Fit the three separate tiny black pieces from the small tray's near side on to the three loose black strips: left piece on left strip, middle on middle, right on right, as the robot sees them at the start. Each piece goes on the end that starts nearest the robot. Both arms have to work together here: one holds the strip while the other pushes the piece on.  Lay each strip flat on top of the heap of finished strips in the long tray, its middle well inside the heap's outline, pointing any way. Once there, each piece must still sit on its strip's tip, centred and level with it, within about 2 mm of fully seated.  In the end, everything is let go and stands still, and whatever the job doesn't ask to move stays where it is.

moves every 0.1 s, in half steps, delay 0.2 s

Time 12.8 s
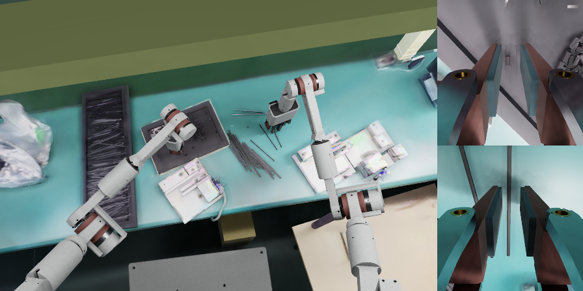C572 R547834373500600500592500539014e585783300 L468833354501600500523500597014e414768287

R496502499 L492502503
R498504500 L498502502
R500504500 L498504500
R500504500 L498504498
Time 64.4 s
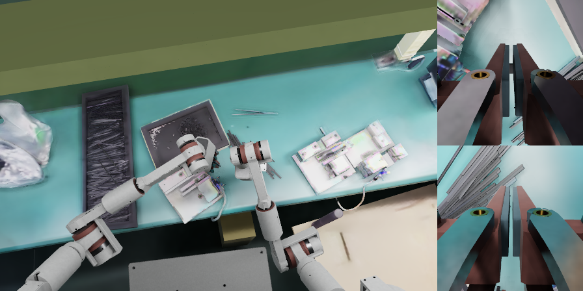C572 R525823334521597511489514402002e547799267 L499829339523597507523488597003e414775283

R490506501500510500500 L508500497e509506493
R492504503 L506500499e507508493
R496502501e520500517 L506500499
R498500502e525500521 L504498501
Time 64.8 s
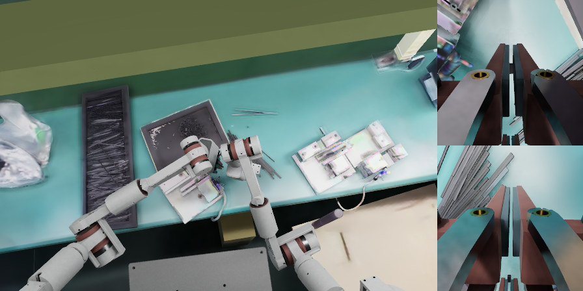C572 R523825334523597509480514403002e545798269 L501829338523597507523488597003e415775282

R501500504 L504498499
hold
hold
hold
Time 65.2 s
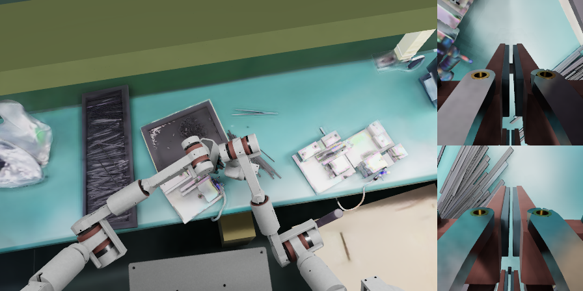C572 R522824334523597509479514403002e547797271 L502829338523597507523488597003e416775282

hold
R508488499500498500522
R516476498500498500522
R522470503500486502515
R526470505500474502500
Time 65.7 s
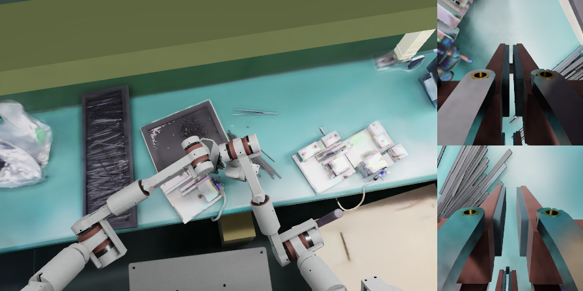C572 R524822333523597509480514403021e549797272 L502829338523597507523488597003e416775282

R523484513499458504500e557504525
R514498520498446504500e564506522
R515506522498442502500
R509508521498438504500
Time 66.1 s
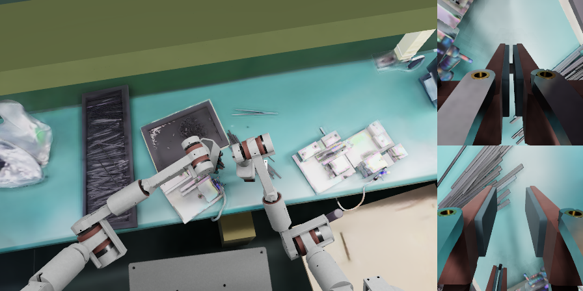C572 R528819336516598513510512401023e557798276 L502829338523597507523488597003e416775282

R511510522496438503500
R511510524496440503500
R511510524496440501500
R511510522494440501500
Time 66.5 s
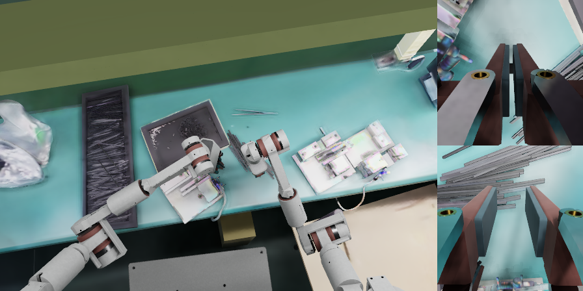C572 R528821340506598516555511417023e568798279 L502829338523597507523488597003e416775282

R511510522494440499500
R511508524494440499500
R511508522494438499500
R511508524494440499500
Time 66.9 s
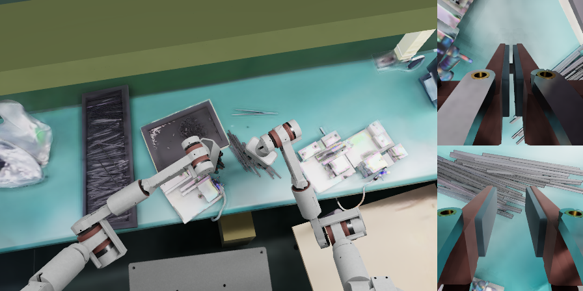C572 R529823344498599513587508451023e578796284 L502829338523597507523488597003e416775282

R511510524494440497500e525482523
R511510524496440498500e523482523
R507508521496440498500
R509508521495440495500
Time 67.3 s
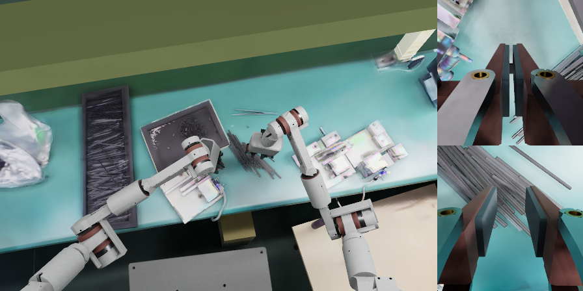C572 R531825348495600507600506496023e585792290 L502829338523597507523488597003e416775282

R511508522497440494500
R511508524497438496500
R511510524497440496500
R511508524499442494500
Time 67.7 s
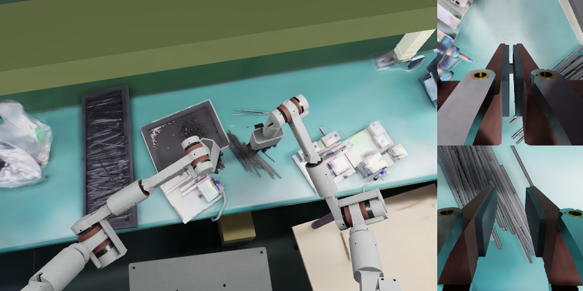C572 R533827352496600502590503543023e589787295 L502829338523597507523488597003e416775282

R508514517499452494500
R506518515499464496500
R503522506500482498500e495504495
R502524502500494498500e491512489
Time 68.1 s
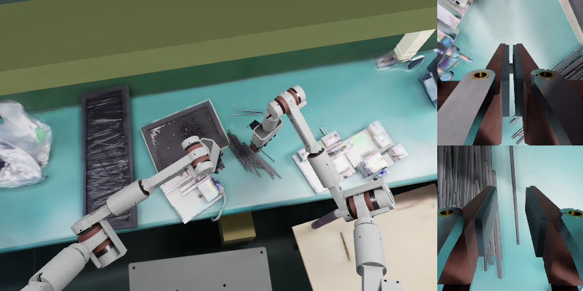C572 R534830356499600500569501573023e592784299 L502829338523597507523488597003e416775282

R498520498
R500514500
R500506500
hold
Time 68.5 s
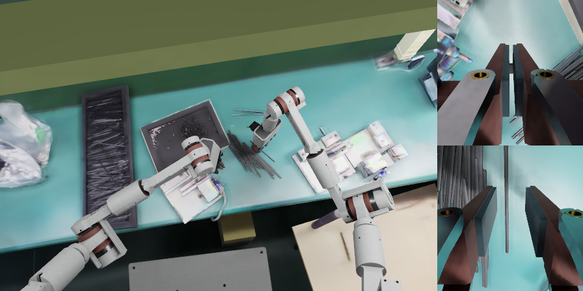C572 R535833357500600500567500574023e591784299 L502829338523597507523488597003e416775282

hold
hold
R498502500500500500491
R496502499500500500491
R496502498500500500493
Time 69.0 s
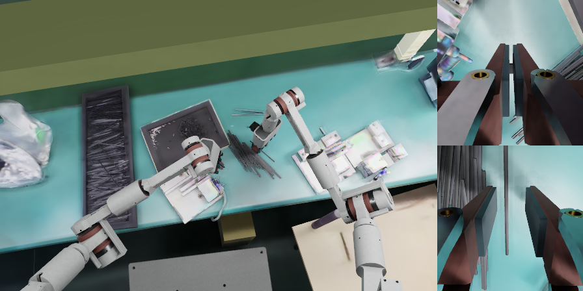C572 R535834357500600500567500574021e591784298 L502829338523597507523488597003e416775282

R498502498
R496504498
R496504499
R498504500
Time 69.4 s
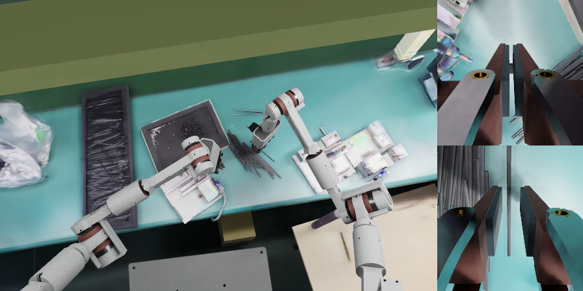C572 R535834356500600500567500574014e591785298 L502829338523597507523488597003e416775282

R498504500
R498504500
R500504500
hold
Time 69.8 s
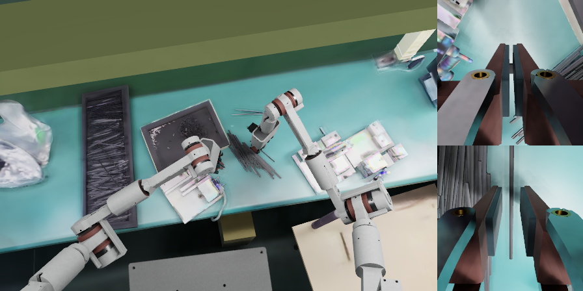C572 R534835356500600500567500574014e591785298 L502829338523597507523488597003e416775282

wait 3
R502500500
R502500500
R504502502
R506502503
R506502501
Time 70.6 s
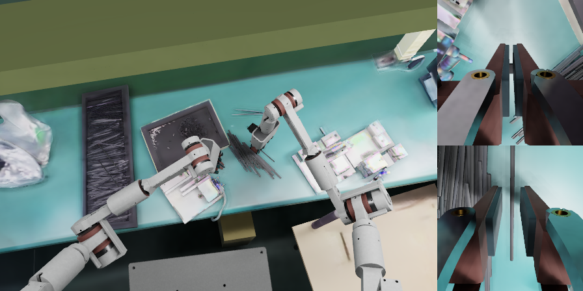C572 R534836356500600500567500574014e591785298 L502829338523597507523488597003e416775282

R504500501
R502504500
R502506500
R502504500
hold
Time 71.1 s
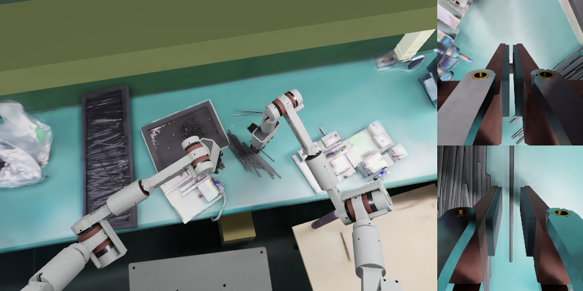C572 R534836356499600500566500575014e591785298 L502829338523597507523488597003e416775282

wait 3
R500498500
R502498500500500500492
R502500500500500500492
R500502500500500500495
hold
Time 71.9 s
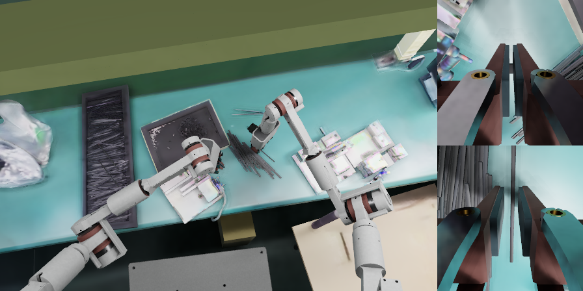C572 R534836357499600500566500575004e591785298 L502829338523597507523488597003e416775282

hold
hold
hold
hold
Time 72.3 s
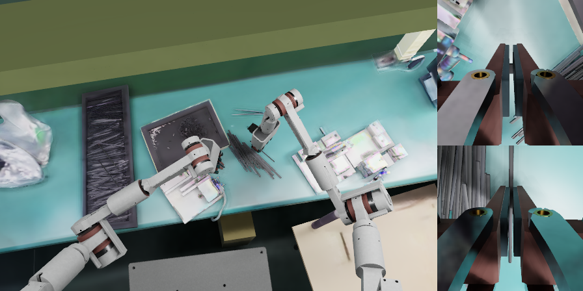C572 R534836357499600500566500575003e591785298 L502829338523597507523488597003e416775282

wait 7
R500498500
R500496500
R500492500
R500490500
R500482500500502500500
R500474500500504500500
R497476496502520502500
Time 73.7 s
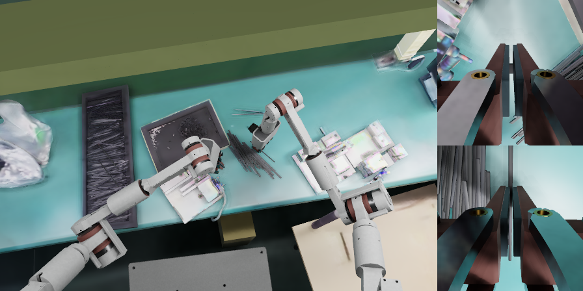C572 R535835356500600500567500574003e591785298 L502829338523597507523488597003e416775282

R493480489501534504500
R492486483501550506500
R491488479503562506500
R489492474503566506500e471536460
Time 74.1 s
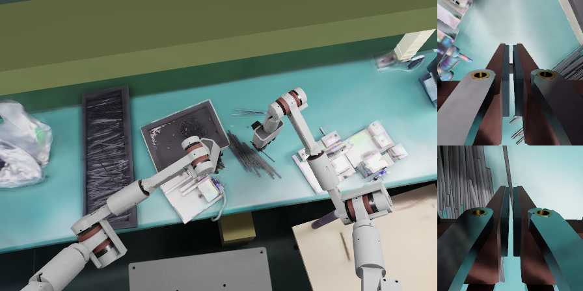C572 R535830355498600501584501554003e590787296 L502829338523597507523488597003e416775282

R487492474503566506500e465536459
R485492474505566507500
R487492476505566505500
R487492474506566503500
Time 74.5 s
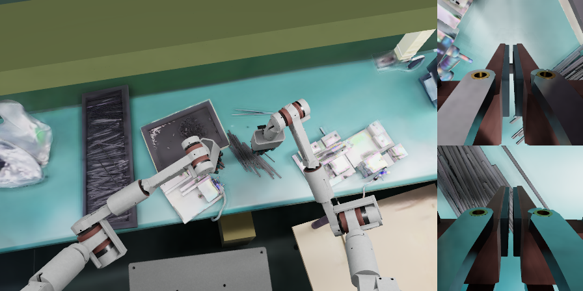C572 R533828350495600507600504506003e584793288 L502829338523597507523488597003e416775282

R487492474506566503500
R487492474506566503500
R487492474508566501500
R487492474508566501500
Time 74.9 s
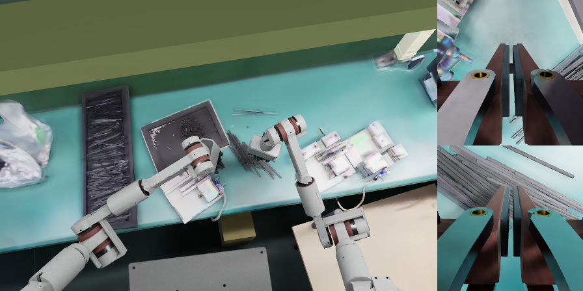C572 R531826345499599513589507456003e576798281 L502829338523597507523488597003e416775282

R487492474506566501500
R487492476506566499500
R487492474506566499500
R487490474504566497500
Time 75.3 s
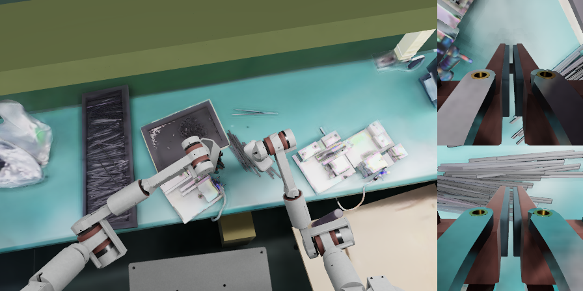C572 R529825341507598517556510418003e566800275 L502829338523597507523488597003e416775282

R485490474504568497500
R483494476504564497500
R484496480504558497500
R483502488502546498500
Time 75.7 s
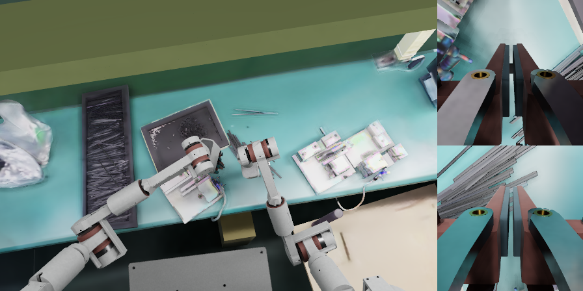C572 R527823336518597515508514401003e554800271 L502829338523597507523488597003e416775282

R481508493500534498500
R484508498498520498500e493492511
R488506500500510500500e508496515
R496504503
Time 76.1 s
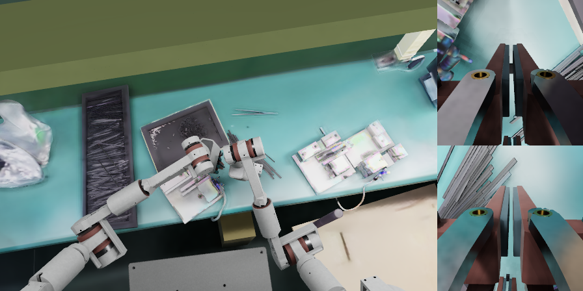C572 R523824333522597510481514403003e547798269 L502829338523597507523488597003e416775282

hold
R498500500
R498500502e514498516
Re514498514
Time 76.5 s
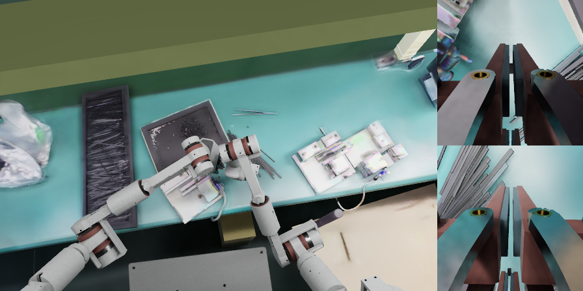C572 R523825334523597510479514403003e548798271 L502829338523597507523488597003e416775282

R504500502
R498500500
hold
hold
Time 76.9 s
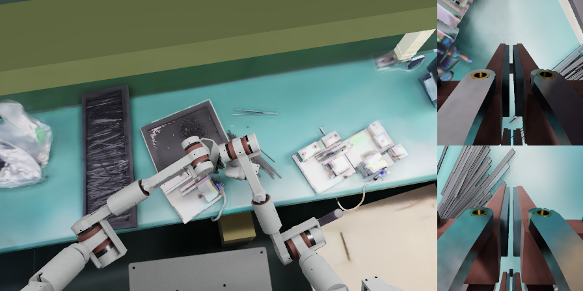C572 R523825334523597510479515403003e549798272 L502829338523597507523488597003e416775282

hold
hold
hold
hold
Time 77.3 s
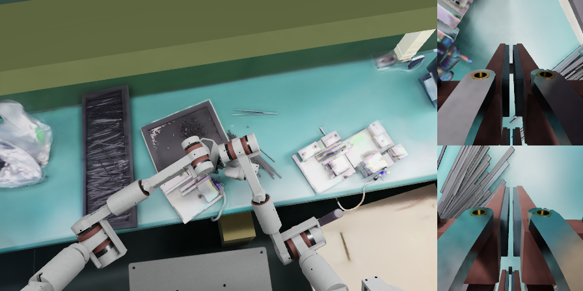C572 R522825334523597510479515403003e549797272 L502829338523597507523488597003e416775282

R508488499500498500518
R515478496500498500518
R522470501500486502512
R526468505498474502500
R522484515498458504500e553502525
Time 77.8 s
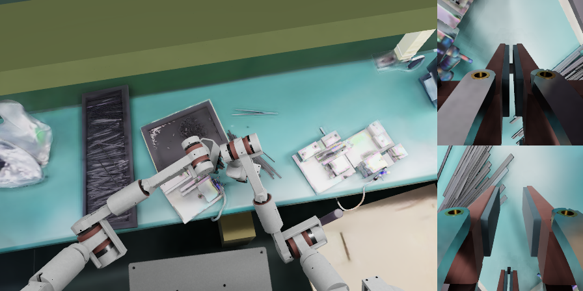C572 R524821333522597510485514402019e552797274 L502829338523597507523488597003e416775282

R514498520497446506500e560506520
R515506522498442504500
R511510522498440504500
R511510522496438503500
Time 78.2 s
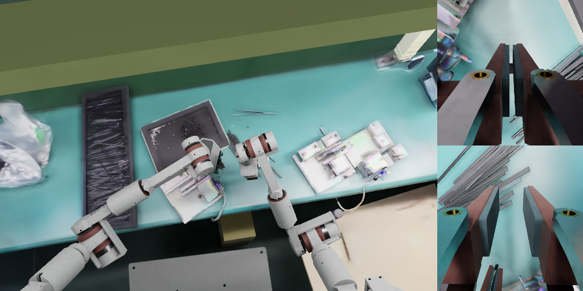C572 R527819337514598514522511403019e562798278 L502829338523597507523488597003e416775282

R511510522496438501500
R511510524496440501500
R511510524494440501500
R511508524494440501500
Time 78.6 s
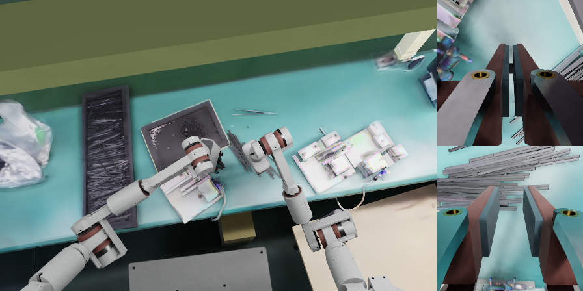C572 R529821341504599516564510424019e573797282 L502829338523597507523488597003e416775282

R511508522496440499500
R511510522496440499500
R511510522494440499500
R513510524494440497500e525482525
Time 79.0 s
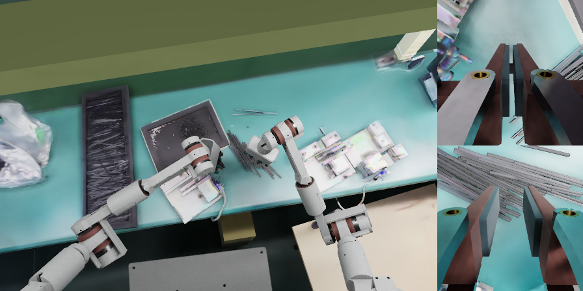C572 R530823345497599512592508462019e581795286 L502829338523597507523488597003e416775282

R511510524495440495500e521480525
R507510521495440495500
R511508524497440496500
R511508522497440496500
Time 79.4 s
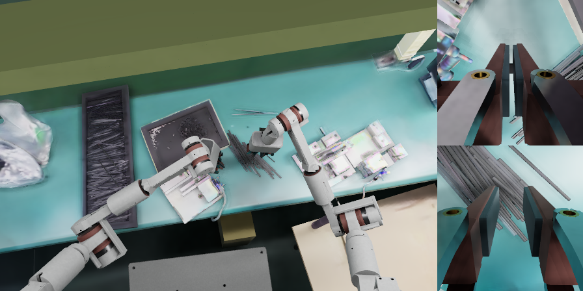C572 R531826350495600506600504508019e587791292 L502829338523597507523488597003e416775282

R511508522495440495500
R511508524497440496500
R509508523499440494500
R508514517499454494500
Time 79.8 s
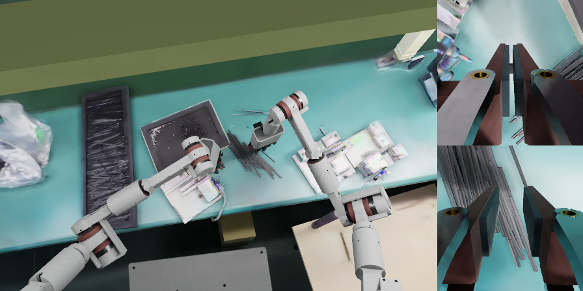C572 R533827354496600501585502552019e591785297 L502829338523597507523488597003e416775282

R506518515499466496500
R505522507498480498500e495506495
R502524502500494500500e492514487
R498520500
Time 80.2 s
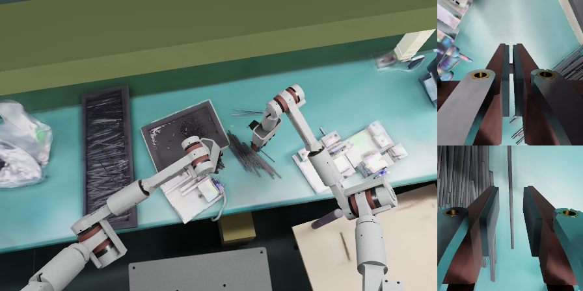C572 R535831357500600500568500573019e593783300 L502829338523597507523488597003e416775282

R500514498
R500506500
hold
hold
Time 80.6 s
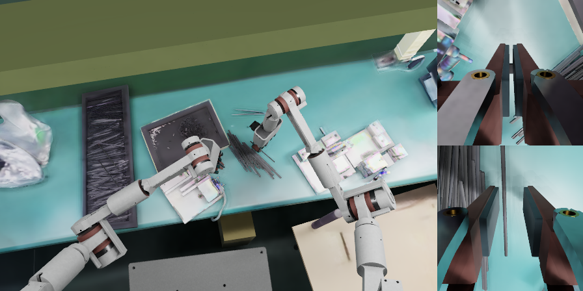C572 R535834357499600500568500573019e592784299 L502829338523597507523488597003e416775282

hold
R500502498500498500491
R498502498500498500491
R498502498500500500494
R497502496
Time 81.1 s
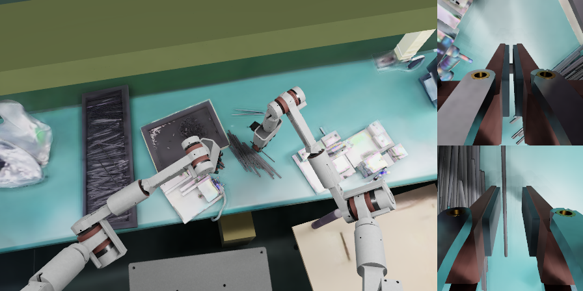C572 R535834357499600500567500574011e592784299 L502829338523597507523488597003e416775282

R497504496
hold
hold
R498502498
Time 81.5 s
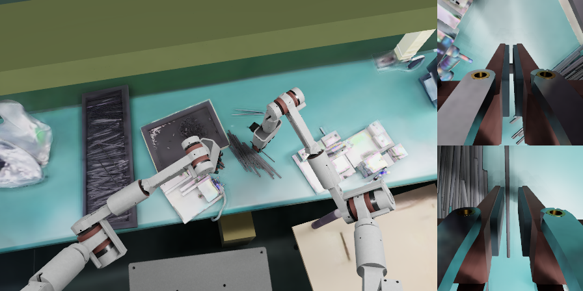C572 R535835357499600500567501574011e592784298 L502829338523597507523488597003e416775282

R498502498
R498502498
R498504498e491508493
R500506500e491508493
R498506498
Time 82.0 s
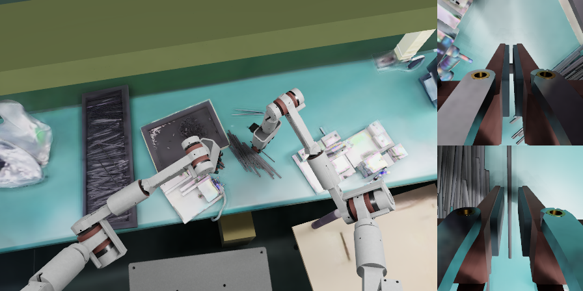C572 R535835356500600500568500574011e592785298 L502829338523597507523488597003e416775282

hold
hold
hold
hold
